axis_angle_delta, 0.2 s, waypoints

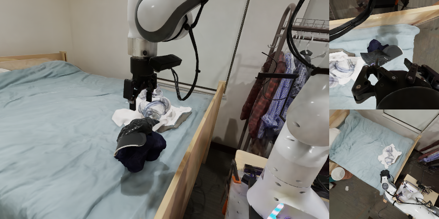R 474 14 421, 0 -1 -100, 10 100 -1, 88. Camera 201 491 661, 33 -85 -41, -91 -40 9

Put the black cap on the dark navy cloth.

position: -0.9 0.3 0.4; rotation: 0.50 -0.20 -0.84 1.9
